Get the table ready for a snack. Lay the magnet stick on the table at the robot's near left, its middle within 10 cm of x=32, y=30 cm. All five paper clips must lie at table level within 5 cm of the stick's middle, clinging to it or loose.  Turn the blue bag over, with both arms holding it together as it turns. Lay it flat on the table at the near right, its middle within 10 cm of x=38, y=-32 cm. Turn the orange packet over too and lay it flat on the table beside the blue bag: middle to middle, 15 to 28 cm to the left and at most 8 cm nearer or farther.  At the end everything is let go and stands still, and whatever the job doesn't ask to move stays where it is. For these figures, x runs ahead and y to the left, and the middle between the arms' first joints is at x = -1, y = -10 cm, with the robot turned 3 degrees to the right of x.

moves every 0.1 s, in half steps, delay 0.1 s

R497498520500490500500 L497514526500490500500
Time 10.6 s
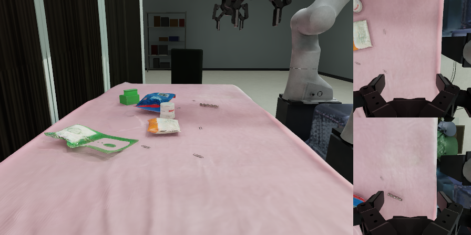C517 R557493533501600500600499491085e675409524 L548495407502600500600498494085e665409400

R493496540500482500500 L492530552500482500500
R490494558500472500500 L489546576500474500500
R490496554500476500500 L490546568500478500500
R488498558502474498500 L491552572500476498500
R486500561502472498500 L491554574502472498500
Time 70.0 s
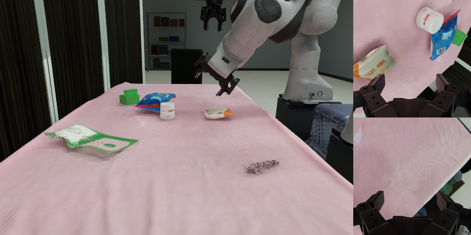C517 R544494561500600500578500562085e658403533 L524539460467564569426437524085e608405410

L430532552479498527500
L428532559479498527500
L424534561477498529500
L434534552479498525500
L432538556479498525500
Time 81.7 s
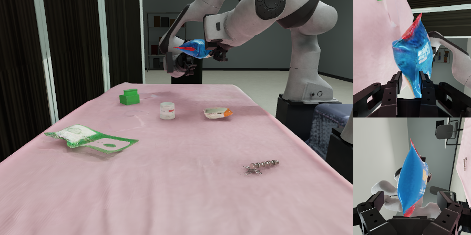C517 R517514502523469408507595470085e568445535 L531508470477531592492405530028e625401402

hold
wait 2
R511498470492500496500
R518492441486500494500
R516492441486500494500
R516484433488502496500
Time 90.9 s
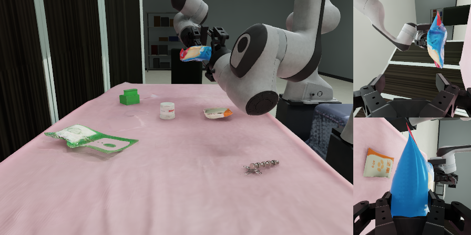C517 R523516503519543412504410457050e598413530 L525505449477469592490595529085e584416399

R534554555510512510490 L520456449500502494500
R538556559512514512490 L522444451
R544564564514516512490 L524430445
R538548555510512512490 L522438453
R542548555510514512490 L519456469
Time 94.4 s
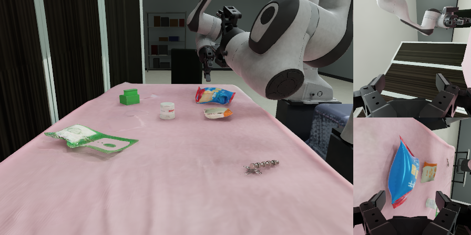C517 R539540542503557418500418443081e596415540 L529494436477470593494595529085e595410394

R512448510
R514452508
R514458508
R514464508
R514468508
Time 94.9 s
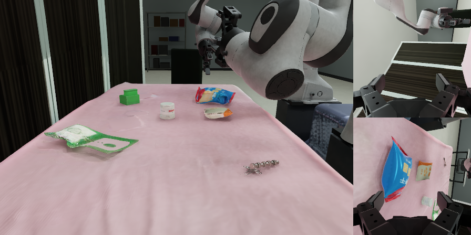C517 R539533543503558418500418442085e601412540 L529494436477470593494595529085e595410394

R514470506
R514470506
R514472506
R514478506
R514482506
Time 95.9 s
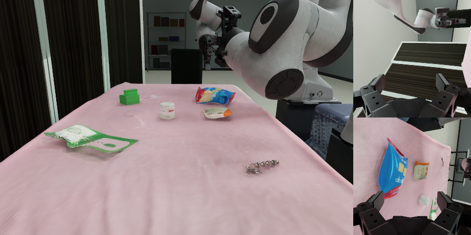C517 R539528544503558418500418442085e605410540 L529494436478470593493595529085e595410394

R508492502
R504496502
R500502502
R498506502
R496508502
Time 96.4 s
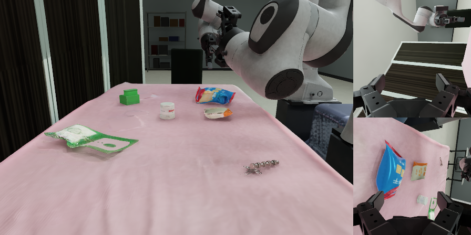C517 R541526544501557418500418443085e608409540 L529494436477470593493595529085e595410394

R496508502
R496506502
R496504500
R496504500
R498504500
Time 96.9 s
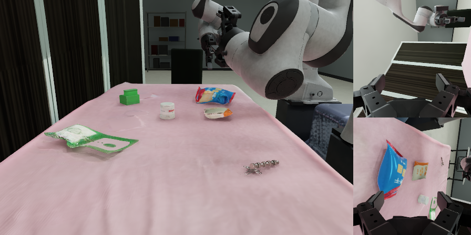C517 R541527544501558418500418442085e608409540 L529494436477470593493595529085e595410394

hold
hold
hold
hold
hold
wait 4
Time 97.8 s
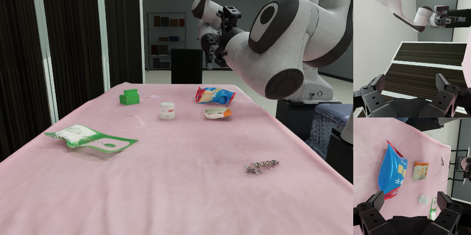C517 R541527544501558418500418442085e608409540 L529494436477470593493595529085e595410394

R496498500
R496498500
hold
hold
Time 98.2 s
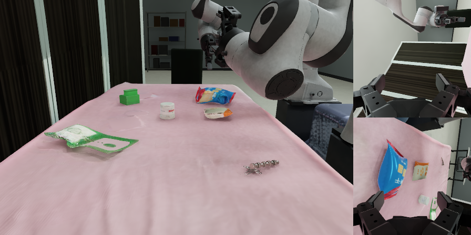C517 R541527544501558419500418442085e607409540 L529494436477470593494595529085e595410394

done
